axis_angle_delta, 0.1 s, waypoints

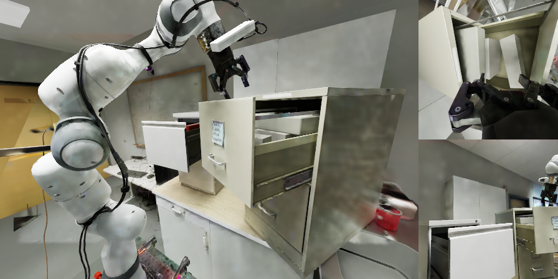R 350 -338 771, 42 -27 -87, -71 49 -50, 87. Camera -176 -552 734, 81 54 -23, 54 -84 -5

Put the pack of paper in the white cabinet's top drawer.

position: 0.6 -0.5 0.2; rotation: -0.98 0.08 -0.19 0.8; gripper: 8.8
